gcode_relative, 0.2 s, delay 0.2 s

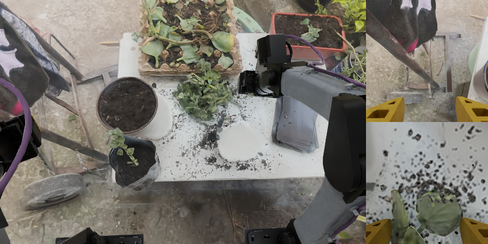R 434 -206 16, 40 -6 -91, -13 -99 1, 59. L 230 334 261, 66 24 -72, 34 -94 0, 43. Camera 62 43 719, 35 -4 -94, -4 -100 2

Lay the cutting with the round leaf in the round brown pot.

T1 G91 G1 X0.4 Y0.0 Z14.5 A0.0 B0.0 C0.0 S57.8
T2 G91 G1 X0.0 Y0.0 Z0.0 A0.0 B0.0 C0.0 S44.4
